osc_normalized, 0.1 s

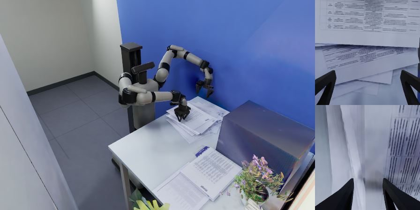R 347 95 51, 0 0 -100, 1 100 0, 38. L 302 354 125, 2 -42 -91, -100 -4 -1, 87. Base. Camera 1097 -743 933, -64 52 -56, 64 77 0

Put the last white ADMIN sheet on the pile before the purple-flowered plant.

[0.000, 0.000, 0.000, 0.000, 0.000, 0.000, 0.14, 0.000, 0.000, 0.000, 0.000, 0.000, 0.000, -0.99, 0.000, 0.000, 0.000]
